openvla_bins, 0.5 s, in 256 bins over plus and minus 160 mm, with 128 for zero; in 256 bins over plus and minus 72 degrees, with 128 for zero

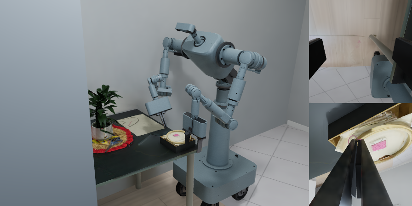R 68 144 1826, 33 94 -12, 94 -31 15, 0. L 209 236 1540, 0 93 37, -56 -31 77, 88. Camera 873, 0 -94 -34

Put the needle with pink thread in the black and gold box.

179 129 112 114 88 125 0 128 128 128 128 128 128 251
